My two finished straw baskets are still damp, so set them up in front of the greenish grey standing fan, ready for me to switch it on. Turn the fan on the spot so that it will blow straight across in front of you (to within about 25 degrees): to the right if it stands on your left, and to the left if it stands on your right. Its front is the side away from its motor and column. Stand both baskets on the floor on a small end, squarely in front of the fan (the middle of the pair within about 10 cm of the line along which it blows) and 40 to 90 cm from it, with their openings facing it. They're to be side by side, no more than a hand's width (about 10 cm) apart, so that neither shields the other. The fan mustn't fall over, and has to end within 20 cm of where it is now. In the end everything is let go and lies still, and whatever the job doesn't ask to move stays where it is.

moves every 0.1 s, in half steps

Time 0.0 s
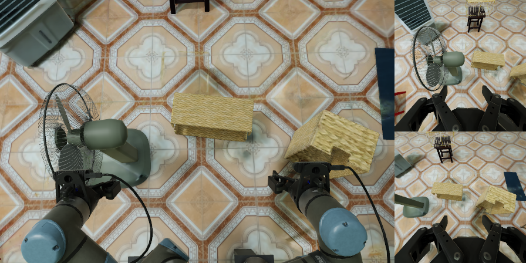C576 R561707270497588547600502502088 L423703265498588547600500505088

L484524491494494494500
L467550479489490488500
L442584465481482481500
L434598455479478477500
L422608447475474471500
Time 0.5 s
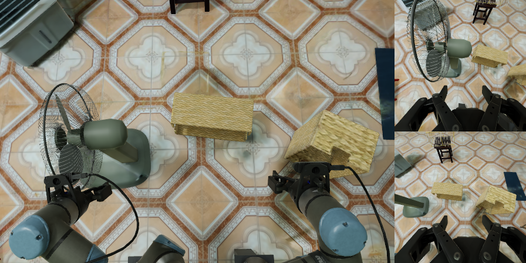C576 R561707270497588547600502502088 L413718259504593537598489517088

L417608444477474469500
L411604442479474467500
L409602442481472467500
L405600442482472467500
L405600442483474469500
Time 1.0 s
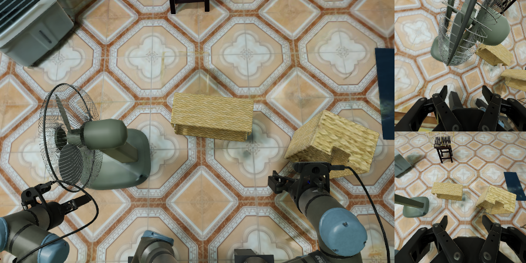C576 R561707270497588547600502502088 L392741246522594524586469541088

L407602442483476469500
L411604442483476469500
L414610448482474467500
L418612454481474467500
L421618474478474465500
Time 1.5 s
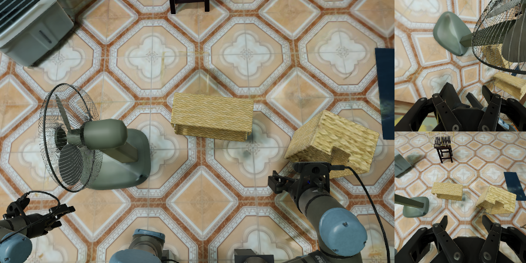C576 R561707270497588547600502502088 L372766234542589517566457561088

L421622487476474463500
L427622521474474463500
L430618543472474465500
L439608577473474467500
L444600591473472469500
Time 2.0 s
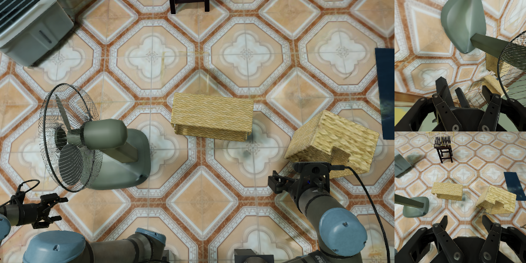C576 R561707270497588547600502502088 L358790240561578511541456580088

L459588610475472471500
L465582618475474473500
L482576627475474473500
L490572631475476473500
L512566634475476473500
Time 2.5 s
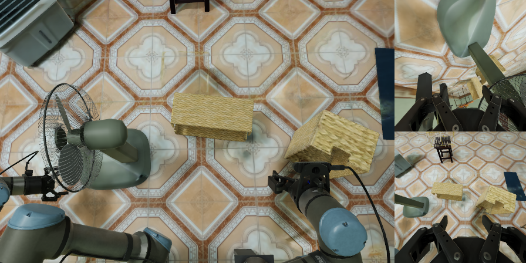C576 R561707270497588547600502502088 L351810270576564511512470595088

L526562633475478473500
L552554628473480475500
L565550621471482475500
L581542606473486479500
L586538594475490481500
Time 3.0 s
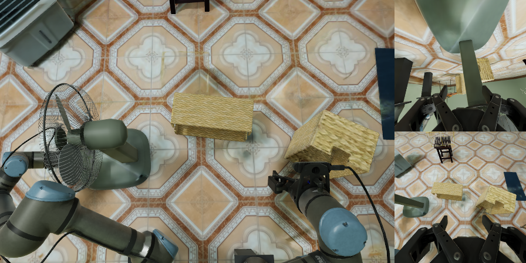C576 R561707270497588547600502502088 L364822297585551510494490599088

L577526571479494485500
L565520555483494487500
L535510528490496494500
L517506513
hold
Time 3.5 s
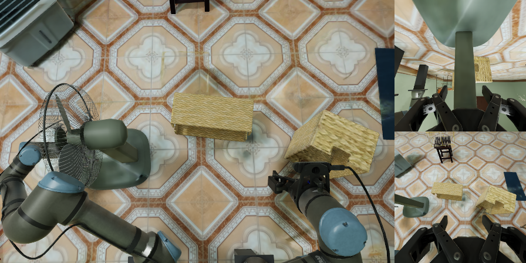C576 R561707270497588547600502502088 L375825306588546508490501600088

hold
hold
L514508503
L526516507
L546526510
L555530512
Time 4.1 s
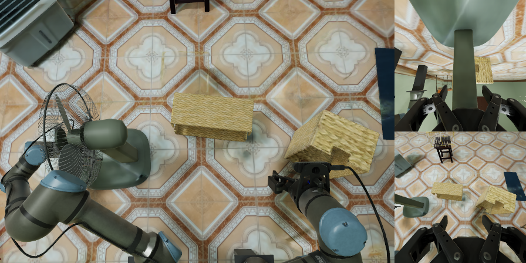C576 R561707270497588547600502502088 L380829307588546508490501600088

L558530509
L550524508
L544520506
L544520506
L544522506
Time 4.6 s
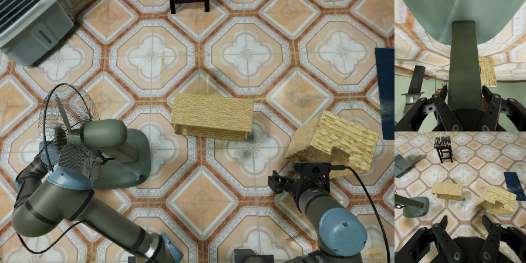C576 R561707270497588547600502502088 L392835309588546508490501600088

L542522504
L526514503
L512504501
hold
hold
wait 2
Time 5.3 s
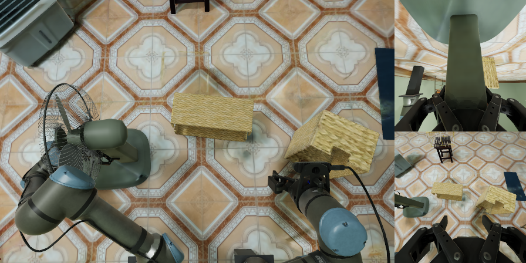C576 R561707270497588547600502502088 L396837309588546508490501600088

L500498500500500500460
L500498500500500500460
L498496504500496500460
L494494506500490500460
L493494516500482500460
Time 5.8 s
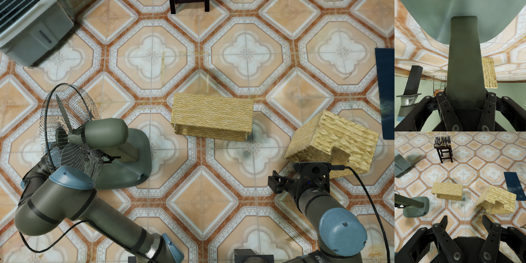C576 R561707270497588547600502502088 L396837310588546511487501599076

L491494518502478500460
L489494529502470500490
L485496533502464500490
L480496539500460500490
L480498537500458500490
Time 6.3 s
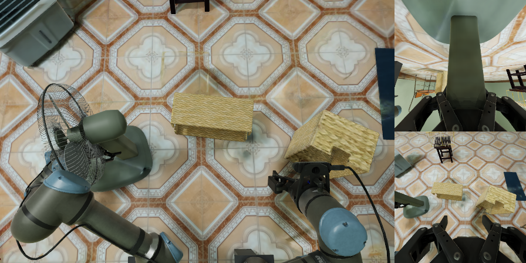C576 R561707270497588547600502502088 L394836316583546531465500594077

L479498533500460500490
L479498529500462500490
L500500500500500500490
L500500500
hold
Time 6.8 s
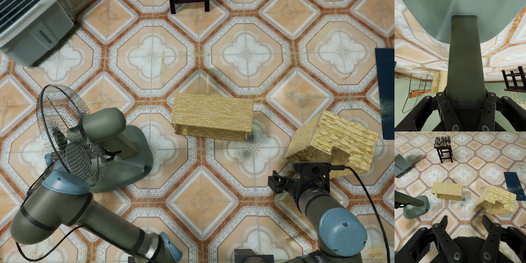C576 R561707270497588547600502502088 L394836317581546535460501592076

L506500490
L504500492
L504500492
hold
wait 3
L496500504500496500490
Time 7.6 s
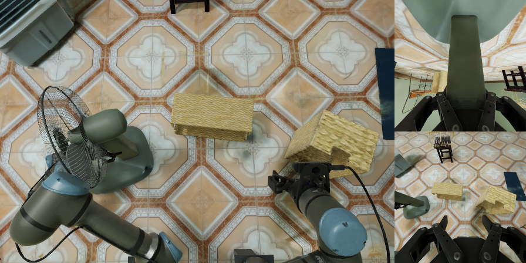C576 R561707270497588547600502502088 L394836315581546535460500592076

L494500510500490500490
L489498517500482500490
L487498521500478500490
L485498521502476500490
L485498521502476500490
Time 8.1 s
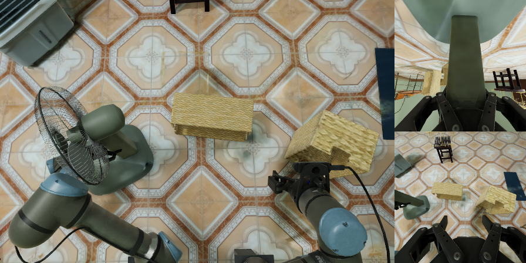C576 R561707270497588547600502502088 L392836319576546546447500585077

L485498521502476500490
L485498521500478500490
L485498519500478500490
L485498517500480498490
L487498517502480498490
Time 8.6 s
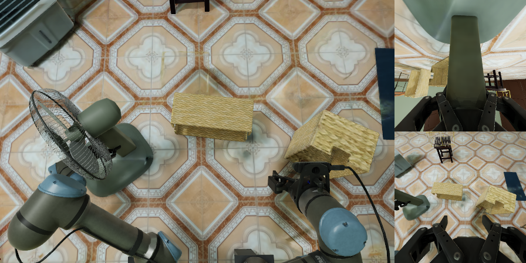C576 R561707270497588547600502502088 L389836322567547557435500576077

L487498517502482498490
L489500515502482500490
L487500513500482500490
L489500513500482500490
L488500511500482498490
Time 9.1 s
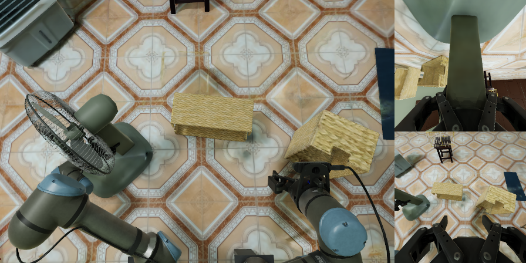C576 R561707270497588547600502502088 L386836325558547567424500565078

L488500511502484498490
L488500511502484500490
L488500511500484500490
L488500511500484500490
L488502509500484498490
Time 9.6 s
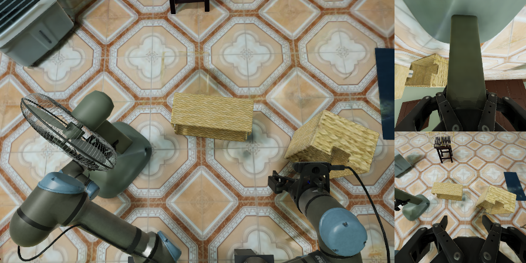C576 R561707270497588547600502502088 L383835328548546574416500555078

L488502509502484498490
L488502509500484500490
L488502509500484500490
L486502509500484500490
L486502509500482500490
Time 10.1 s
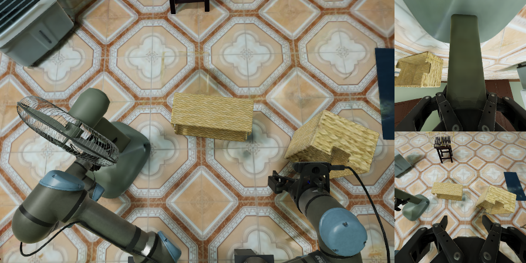C576 R561707270497588547600502502088 L380835330538546580410500544078

L484502509500482498490
L484502509500480500490
L484502509500480500490
L482502509500478500490
L480502509500478500490
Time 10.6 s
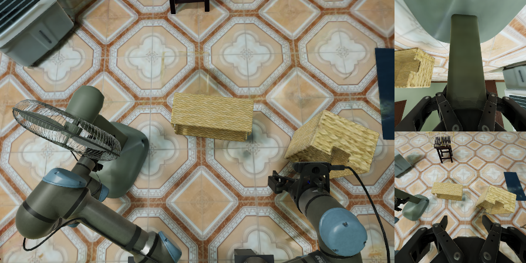C576 R561707270497588547600502502088 L376835331525546585404500528078

L478502509500476500490
L478502509500476500490
L478502507500476500490
L478502507500476500490
L478502505500476500490
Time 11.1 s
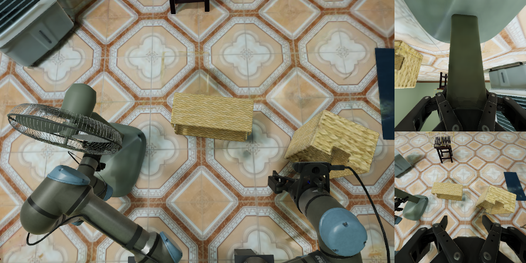C576 R561707270497588547600502502088 L371835333508546588400500510079

L478502505502474500490
L478502505502474500490
L478502505500474498490
L478502503500476498490
L476502501500476500490
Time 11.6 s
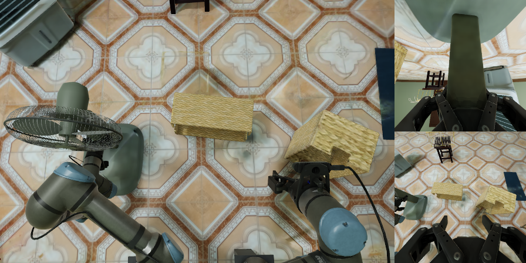C576 R561707270497588547600502502088 L366835334491546588401500489079

L476502501500474500490
L476502501500474500490
L476502499500474500490
L478502497500474500490
L478502497500474500490
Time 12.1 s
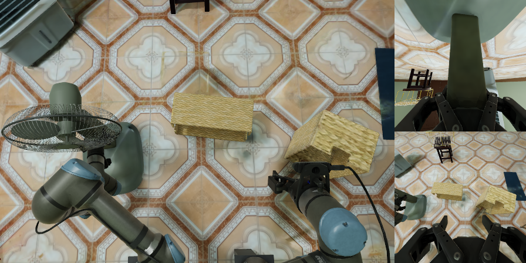C576 R561707270497588547600502502088 L361835334473546584405500469080

L478502497500472500490
L476502497500474500490
L476504495500472500490
L476504493500472500490
L480504493500472500490
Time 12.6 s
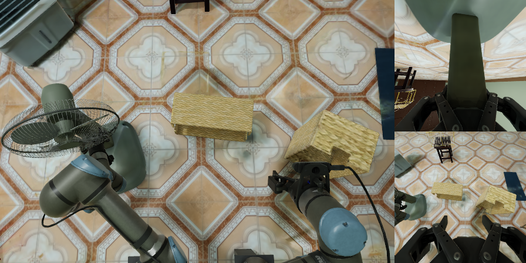C576 R561707270497588547600502502088 L356835333457546578412500452080

L480502491500472500490
L478502491500472500490
L477502489500472500490
L477504489500472500490
L479504489500470500490
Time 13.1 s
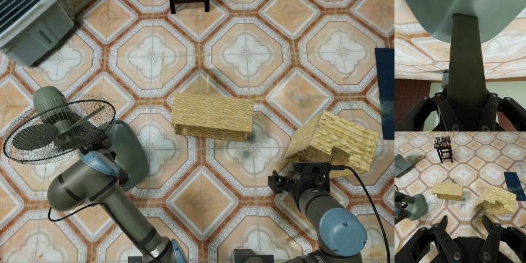C576 R561707270497588547600502502088 L351835330440546565427500432081

L479504487500470500490
L481504487500470500490
L481504485500470500490
L483502485500468500490
L483502483500468500490
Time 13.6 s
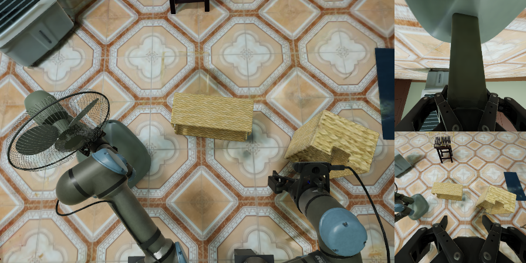C576 R561707270497588547600502502088 L346835327426546548445500416082

L483504483500468500490
L483502483500470500490
L485502483500470500490
L491504486500478500490
L491502488500480500490
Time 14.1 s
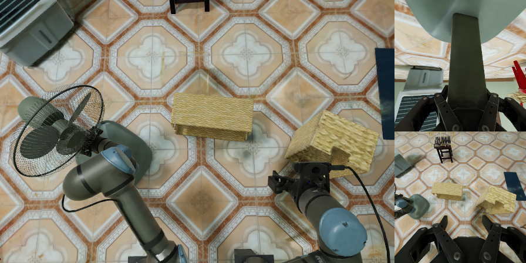C576 R561707270497588547600502502088 L343835324417546532464500407083

L493502488500482500490
L491502486500480500490
L493502486500480500490
L493502488500482500490
L496502490500482500490
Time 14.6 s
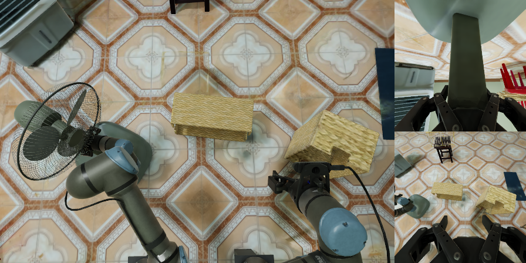C576 R561707270497588547600502502088 L342836321413546519479500402083

L496502490500484500490
L498502494500490500490
L498502494500492500490
L498502494500492500490
L498504492500488500490
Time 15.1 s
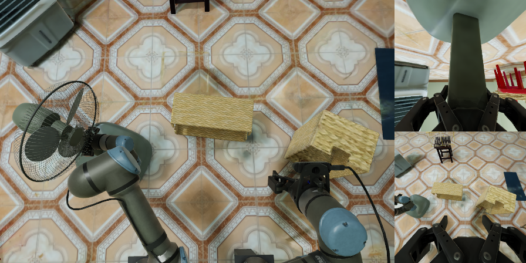C576 R561707270497588547600502502088 L341836320412546511487500401084

L498504492500490500490
L498504492500490500490
L498504492500490500490
L498504494500492500490
L500504494500492500490
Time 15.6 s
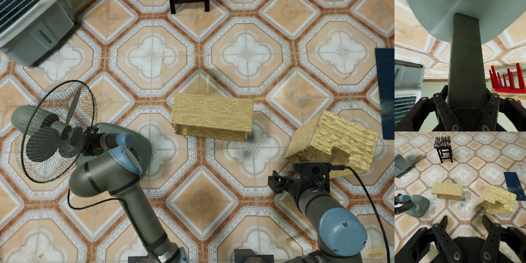C576 R561707270497588547600502502088 L341836318411546505494500400085

L500504494498492500490
L500504492498490500490
L498504492498490500490
L498504492500490500490
L500504494500490500490
